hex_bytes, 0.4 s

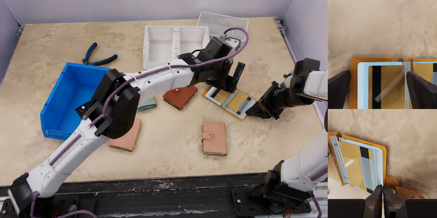R 290 686 418, -32 86 40, 67 51 -54, 0. L 210 674 529, 58 65 49, 76 -23 -60, 78. Camera 702, 0 85 53, 100 0 0

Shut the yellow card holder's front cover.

7FF8007FB800800800FFF80180B805800800800128
